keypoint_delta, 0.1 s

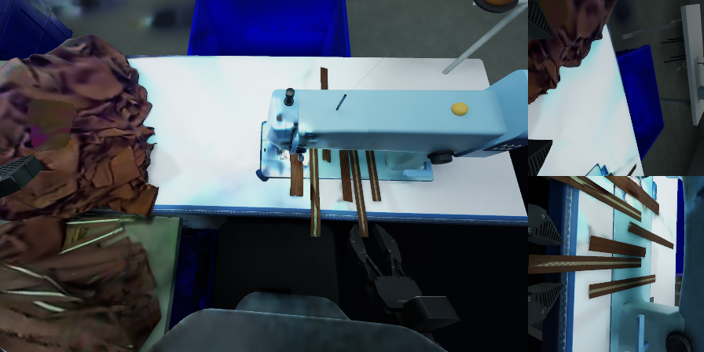R 244 512 -23, 0 55 84, 100 0 1, 47. L -411 279 128, 35 59 72, 90 -1 -43, 108. Camera 522, -4 97 23, 100 4 0

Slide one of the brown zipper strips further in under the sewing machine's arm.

R500500500508500500492500500
